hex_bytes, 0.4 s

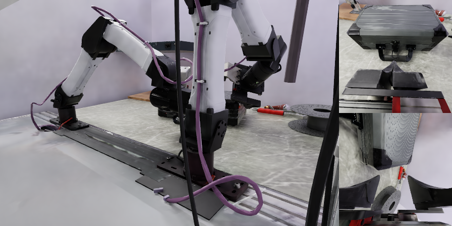R 277 147 795, -19 57 80, 19 -78 60, 87. L 48 198 771, 44 25 86, 89 1 -45, 0. Camera 264, 0 26 97, 100 1 0

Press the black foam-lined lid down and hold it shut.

86491E74989979A8FE0D06878058767F57FB7E5FFF
